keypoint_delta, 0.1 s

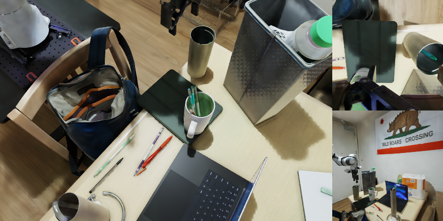R 45 479 502, 3 100 2, 67 -4 74, 89. Camera 758, 0 90 44, 100 1 0

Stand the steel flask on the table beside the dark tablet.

done
